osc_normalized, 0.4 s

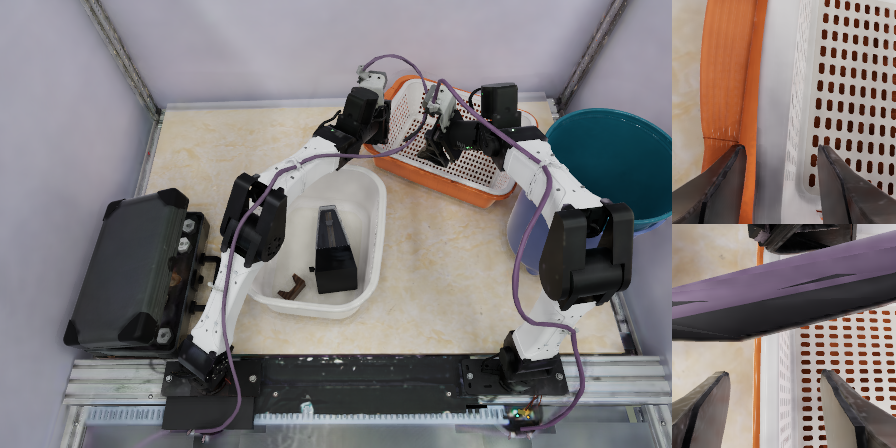R 452 -149 200, 48 74 -48, 87 -46 16, 42. L 570 -59 125, 79 -39 -47, -36 -92 16, 34. Camera -164 14 968, 48 3 -88, 0 -100 -4

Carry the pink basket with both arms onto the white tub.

[0.000, 0.000, 0.000, 0.000, 0.000, 0.000, 0.02, -0.006, -0.009, -0.058, 0.007, 0.002, -0.001, 0.23]
